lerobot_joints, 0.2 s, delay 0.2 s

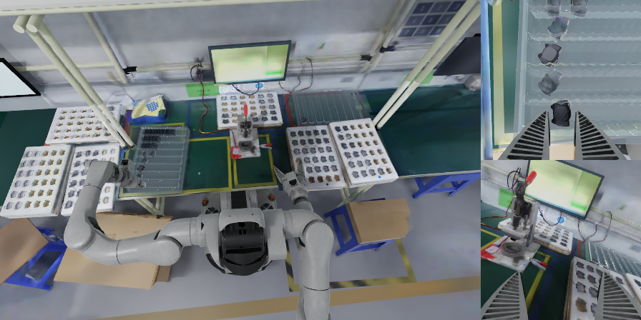R joints -156 5 6 -168 -22 -23 18, 358 -256 198, 93 1 -38, 15 -93 33, 119. L joints 138 85 -48 -97 -81 73 -6, 368 527 43, 20 -3 -98, -10 -100 1, 40. Camera -167 9 1290, 46 -3 -89, -8 -100 -1
{"right_j1.pos": -156.3, "right_j2.pos": 4.7, "right_j3.pos": 6.0, "right_j4.pos": -168.2, "right_j5.pos": -21.5, "right_j6.pos": -23.2, "right_j7.pos": 18.0, "right_grip.pos": 99, "left_j1.pos": 137.9, "left_j2.pos": 85.4, "left_j3.pos": -48.2, "left_j4.pos": -96.8, "left_j5.pos": -80.6, "left_j6.pos": 73.0, "left_j7.pos": -6.3, "left_grip.pos": 34}

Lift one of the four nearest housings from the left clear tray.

{"right_j1.pos": -156.3, "right_j2.pos": 4.7, "right_j3.pos": 6.0, "right_j4.pos": -168.2, "right_j5.pos": -21.5, "right_j6.pos": -23.2, "right_j7.pos": 18.0, "right_grip.pos": 99, "left_j1.pos": 137.7, "left_j2.pos": 84.6, "left_j3.pos": -48.4, "left_j4.pos": -97.4, "left_j5.pos": -81.1, "left_j6.pos": 73.3, "left_j7.pos": -5.0, "left_grip.pos": 18}
